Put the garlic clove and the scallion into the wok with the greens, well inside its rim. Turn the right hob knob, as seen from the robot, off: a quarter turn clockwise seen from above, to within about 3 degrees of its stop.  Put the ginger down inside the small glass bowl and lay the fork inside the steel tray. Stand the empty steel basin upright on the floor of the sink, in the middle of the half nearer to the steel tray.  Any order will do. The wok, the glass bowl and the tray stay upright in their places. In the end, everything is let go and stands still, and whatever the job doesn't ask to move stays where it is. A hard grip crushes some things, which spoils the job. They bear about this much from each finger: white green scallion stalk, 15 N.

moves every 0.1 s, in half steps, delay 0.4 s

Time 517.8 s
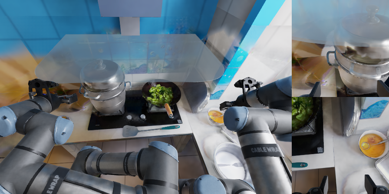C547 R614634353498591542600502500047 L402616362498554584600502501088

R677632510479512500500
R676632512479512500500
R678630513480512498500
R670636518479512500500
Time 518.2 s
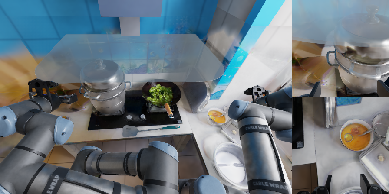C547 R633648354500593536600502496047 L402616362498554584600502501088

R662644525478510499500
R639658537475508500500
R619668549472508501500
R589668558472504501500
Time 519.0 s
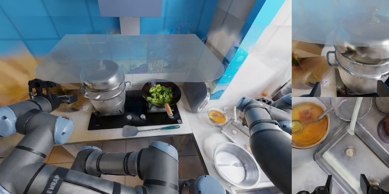C547 R670682360502599517599500487047 L402616362498554584600502501088

R510548524493500501500
R506526515
R502512508
R502504505
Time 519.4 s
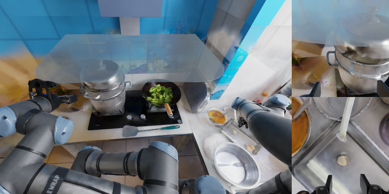C547 R675699367500600506599500487047 L402616362498554584600502501088

hold
hold
hold
hold
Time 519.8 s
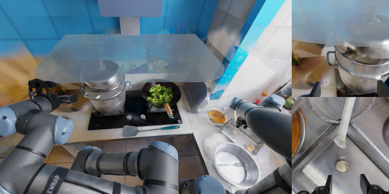C547 R675702368500600505599500487047 L402616362498554584600502501088

hold
hold
hold
R496518498
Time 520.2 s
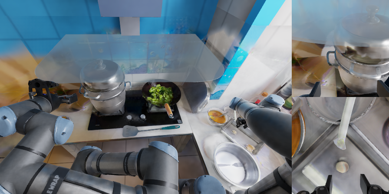C547 R675702368501600505599500487047 L402616362498554584600502501088

R495536497
R493566496
R489590494
R491594495
R493590496
R495576497
R496566498
R496546498
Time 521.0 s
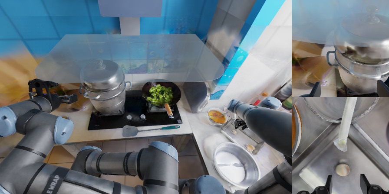C547 R675709368501600506599500487047 L402616362498554584600502501088

R496530498
R496518498
R496510498
R496506498500500500460
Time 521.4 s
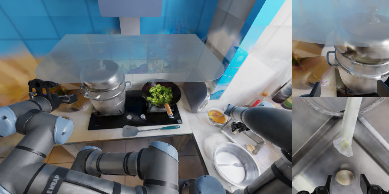C547 R674718368501600506599500487047 L402616362498554584600502501088

R498504499500500500460
R498502499500500500460
hold
R501500498500500500463
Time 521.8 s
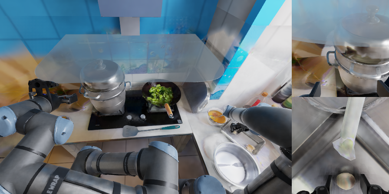C547 R674720368501600505599500487047 L402616362498554584600502501088

R501500498500500500469
R501500498500500500469
R500500500500500500469
R499476497
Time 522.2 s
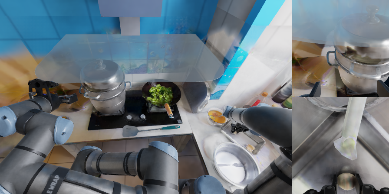C547 R674720368501600506599500487030 L402616362498554584600502501088

R498452495
R493406492
R489364492
R454342497505500498490
R417332502508500498490
R370356513514500499490
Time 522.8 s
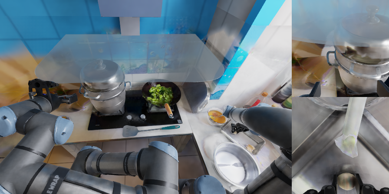C547 R673716367500600505599500487030 L402616362498554584600502501088

R332382520517500498490
R305410528522500498490
R291428536523500496490
R284442544524500497490
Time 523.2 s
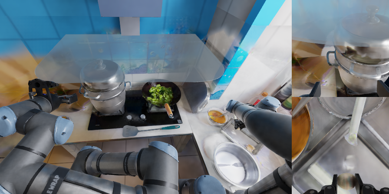C547 R667699367501600507599500487030 L402616362498554584600502501088

R281448551524500497490
R283456559524500497490
R282460565524500497490
R285464572524500497490
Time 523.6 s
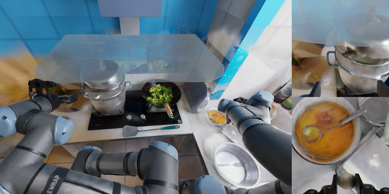C547 R644688371502599515599500487030 L402616362498554584600502501088

R285466576524500497490
R288470584524500497490
R290472593524500497490
R297474605522500498490
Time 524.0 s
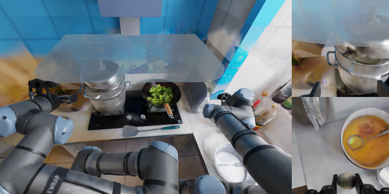C547 R614683380504596526599500487030 L402616362498554584600502501088

R302476617519500499490
R311480634514500499490
R319482647512500500490
R330486660509500500490
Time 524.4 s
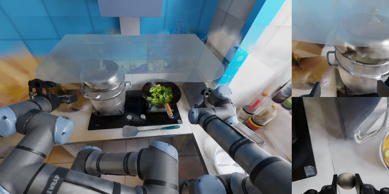C547 R590680391505594535599499487030 L402616362498554584600502501088

R339490670507500499490
R343502672
R343512672
R339540658497500501490
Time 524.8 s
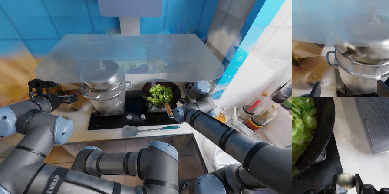C547 R568678408506592540599500487030 L402616362498554584600502501088

R336564643495500502490
R348586620492500502490
R361600600492500502490
R394598572495500502490
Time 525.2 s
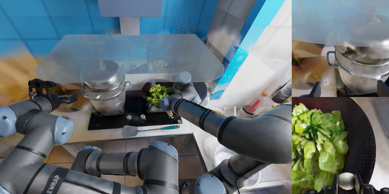C547 R549680428506591541599500487030 L402616362498554584600502501088

R421592553
R450566534
R471542520
R483522511500500500514
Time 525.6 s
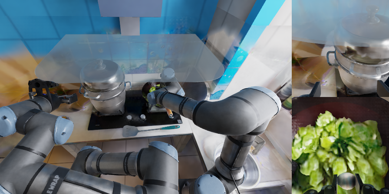C547 R533691440505593537599500486030 L402616362498554584600502501088

R492508507500500500514
R495502504500500500514
R499498502500500500514
R500496500500500500514
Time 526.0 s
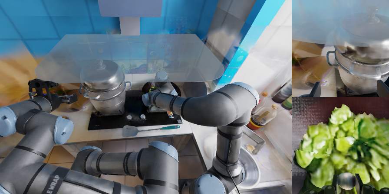C547 R528698443505593537599500487030 L402616362498554584600502501088

R503494499
R504496497
R504496497
R503496499
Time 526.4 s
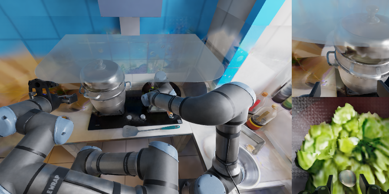C547 R528698444505593537599500487044 L402616362498554584600502501088

R503496499
hold
hold
hold
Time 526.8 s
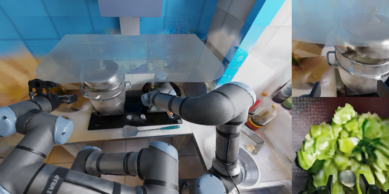C547 R528698444505593537599500487045 L402616362498554584600502501088

hold
hold
hold
hold
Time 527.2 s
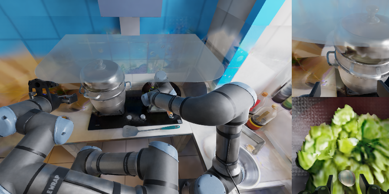C547 R528698443505593537599500487045 L402616362498554584600502501088

R501478494
R505456487
R535426469503500499500
R563404452504500500500
R602398430507500499483
R634398414510502499483
R648416387508504498483
R655436366505508498490
R652458346503510499493
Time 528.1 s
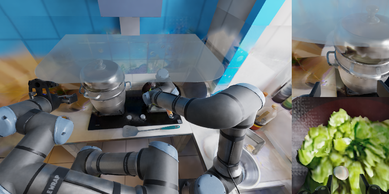C547 R535687438505592538599500487045 L402616362498554584600502501088

R648474333502514501500
R652484330500514500500
R657490333500516500500
R670494347497514501500
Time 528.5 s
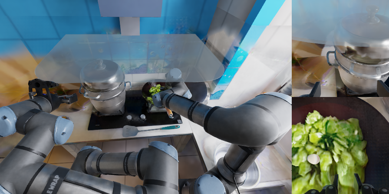C547 R550679426507591540599500485028 L402616362498554584600502501088

R682496362497514501500
R695496385497512501500
R705496404497512501500
R713494423497512501500
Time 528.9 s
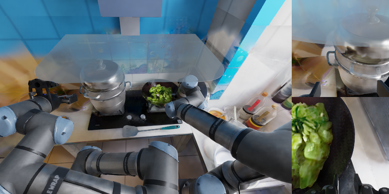C547 R572677404509591540598500478028 L402616362498554584600502501088

R719494437497510501500
R721492445497510501500
R724492449497510501500
R725494459497510501500
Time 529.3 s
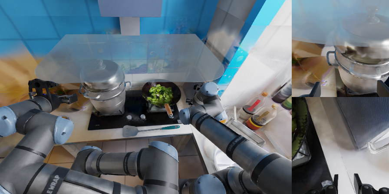C547 R593676392511592538596500473028 L402616362498554584600502501088

R728498467497508501500
R728512483499508502500
R728522499499506502500
R722540523
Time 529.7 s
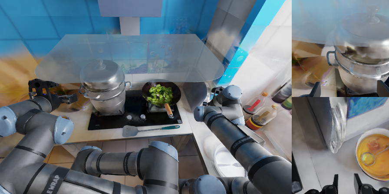C547 R620676386512592536595500469028 L402616362498554584600502501088

R717554541
R699564556
R683570566
R649564561
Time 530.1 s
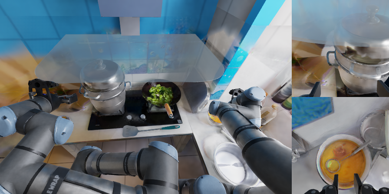C547 R647677384512593535594500466028 L402616362498554584600502501088

R622554553
R582538538
R551524523
R527512513
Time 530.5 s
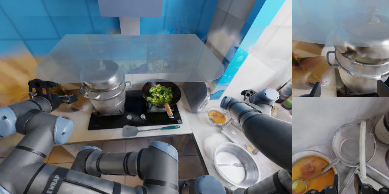C547 R670685391512593535594500466028 L402616362498554584600502501088

R514506508
R506502506
R504500505
hold
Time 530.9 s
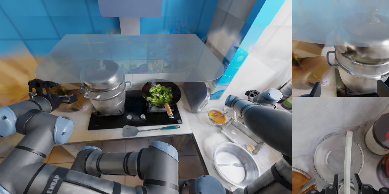C547 R679690395512593535594500466028 L402616362498554584600502501088

hold
hold
hold
hold
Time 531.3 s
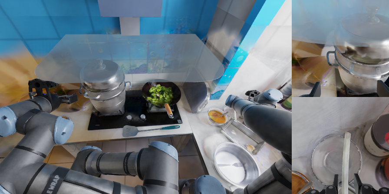C547 R680690396512593535594500466028 L402616362498554584600502501088

hold
R502518505501504498500
R504534509501506498500
R510560519501510498500
R511582526503512499500
R512584527503510499500
R511580526503506499500
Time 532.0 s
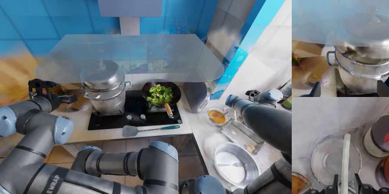C547 R681690396513593536594500465028 L402616362498554584600502501088

R510568524
R507558520
R504542514
R503526511
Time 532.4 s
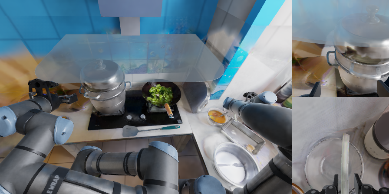C547 R682699399515592536592500461028 L402616362498554584600502501088

R501514507
R500508504
R499504502498500499485
R501502503498500499485
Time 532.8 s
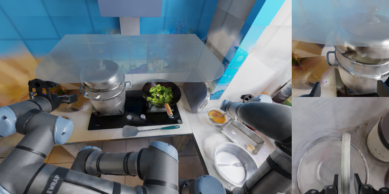C547 R683705401515592536592500461028 L402616362498554584600502501088

R499500502500500500485
R500500500
R497478494500500500494
R493456487
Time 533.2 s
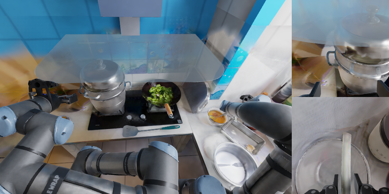C547 R683706402515592536592500461028 L402616362498554584600502501088

R492438482
R491426479
R493442483
R496460486
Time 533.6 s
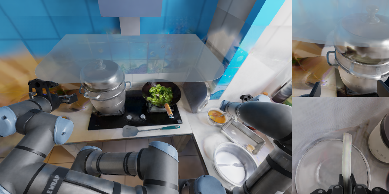C547 R683706402515592536592500461013 L402616362498554584600502501088

R498476492
R499488493
R500492496
R500496496
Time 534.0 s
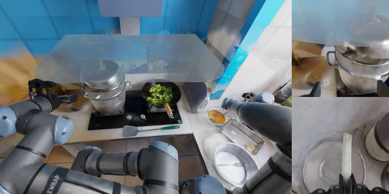C547 R682698400515592536592500461013 L402616362498554584600502501088

hold
hold
hold
hold
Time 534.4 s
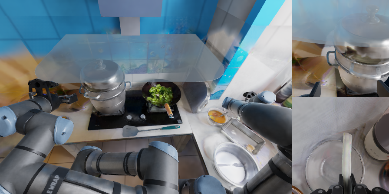C547 R682696399516592536592500461013 L402616362498554584600502501088

hold
hold
R491484491
R481466476
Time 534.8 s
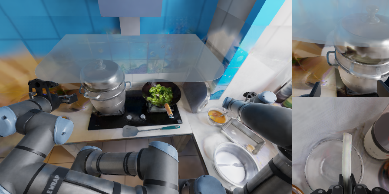C547 R682696399516592536592500461013 L402616362498554584600502501088

R452440454
R424420435
R379422429
R343432428500496500500
R315450433
R296464439500494500500
R287474443500494500500
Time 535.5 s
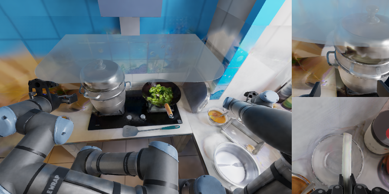C547 R676689393515592536592500461013 L402616362498554584600502501088

R282480445500494500500
R280484448500494500500
R278486452500492500500
R277486470500492500500
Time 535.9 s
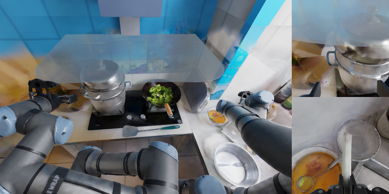C547 R650682385514592537593500463013 L402616362498554584600502501088

R278488486500492500500
R280488514500490500500
R282490536501490498500
R289490565501488498500
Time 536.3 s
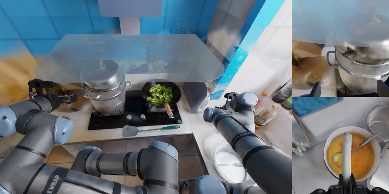C547 R626680380513592537594500465013 L402616362498554584600502501088

R294492586503488499500
R305492610503486499500
R314492631503486499500
R329494650503484499500
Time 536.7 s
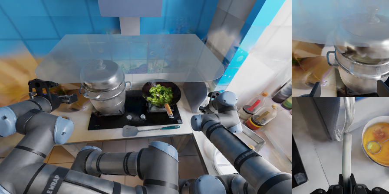C547 R600679382512592538595500469013 L402616362498554584600502501088

R341494666503482499500
R351498676503482499500
R357502682503480499500
R360524677501486498500
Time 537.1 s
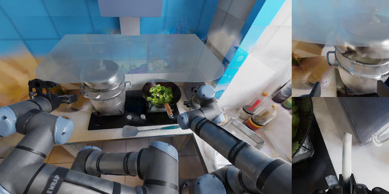C547 R577678396510591539597500475013 L402616362498554584600502501088

R360546672498490499500
R371572648496496500500
R382590629495500502500
R410594594
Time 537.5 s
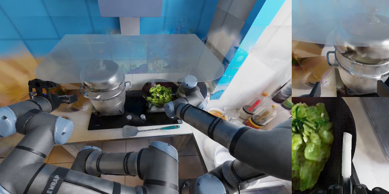C547 R558679419507591541599500483013 L402616362498554584600502501088

R435592565
R458568539
R474544522
R484524512500502500527
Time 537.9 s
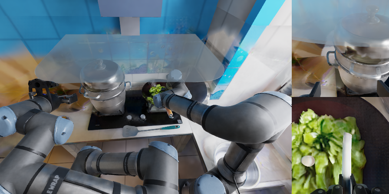C547 R545687434507592539599500484013 L402616362498554584600502501088

R492512507500500500527
R494504503500500500527
R496502503500500500527
R497500501500500500516
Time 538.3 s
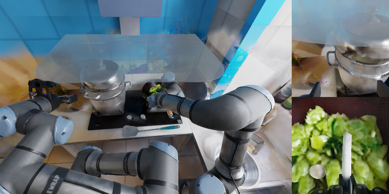C547 R540695439506592538599500483013 L402616362498554584600502501088

hold
hold
hold
hold
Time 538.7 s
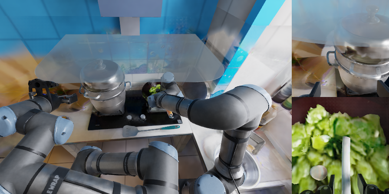C547 R540695439506592538599500483040 L402616362498554584600502501088

R504478493
R507456488
R525420470503498499500
R545390456505496498500
R575396420505502498532
R603410390503510499532
R621440358499524502532
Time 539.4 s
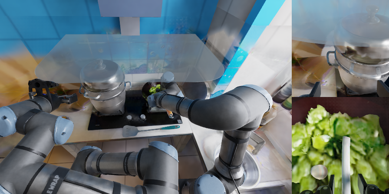C547 R540691438506592539599500483040 L402616362498554584600502501088

R631466339495534502532
R639484330494544503521
R643496325491552504505
R650502329492562507500
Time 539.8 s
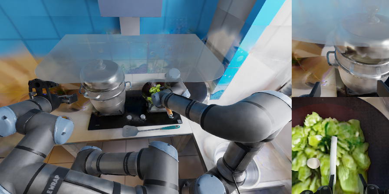C547 R549680429508591540598500482051 L402616362498554584600502501088

R657506333490568510500
R668508343491580513500
R675508351491588516500
R680510362489598519500
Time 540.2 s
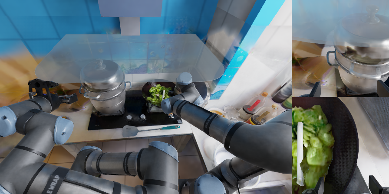C547 R568678406514593534592501460072 L402616362498554584600502501088

R687510370491604520500
R692510374492610523500
R692508377492614523500
R693508380492614523500
